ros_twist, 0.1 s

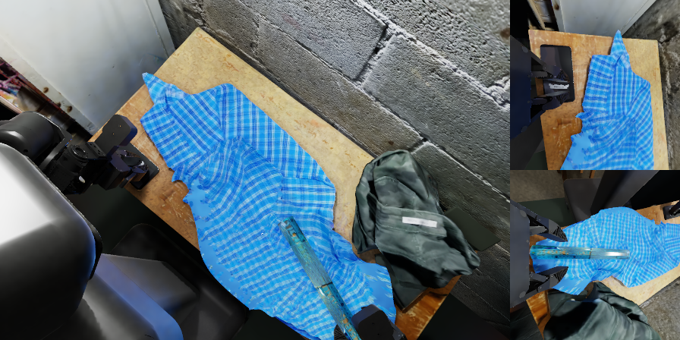R 241 -385 82, 13 38 -91, 95 -32 0, 57. L 205 198 24, 39 -4 -92, -13 -99 -1, 22. Camera 191 -170 947, 19 16 -97, 63 -77 0

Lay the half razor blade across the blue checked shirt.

right_twist: {linear: {x: 0.000, y: 0.000, z: 0.000}, angular: {x: 0.00, y: 0.00, z: 0.00}}
right_gripper: {position: 0.058}
left_twist: {linear: {x: 0.001, y: -0.007, z: 0.000}, angular: {x: -0.01, y: 0.02, z: -0.03}}
left_gripper: {position: 0.002}
